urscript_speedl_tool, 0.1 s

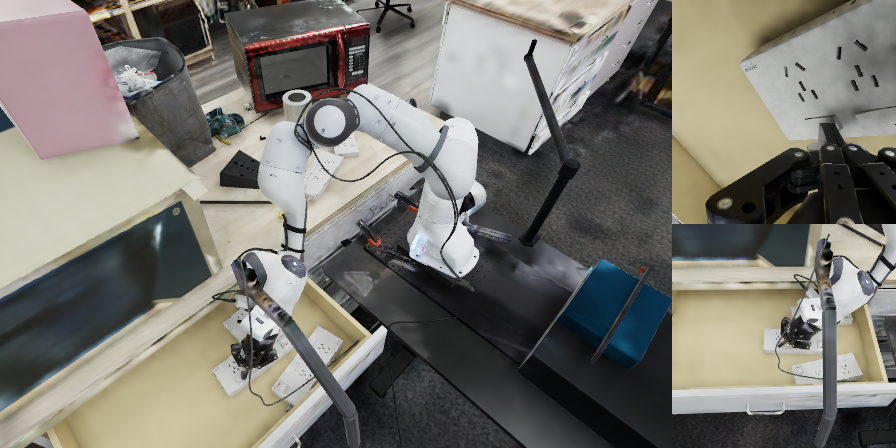R -239 1042 384, -42 79 -45, 86 51 9, 0. Camera 921, 0 76 65, 100 0 0

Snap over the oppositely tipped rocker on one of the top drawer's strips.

speedl(in_tool([0.009, 0.009, 0.017, 0.00, 0.00, 0.00]), a=5)
rq_move(254)
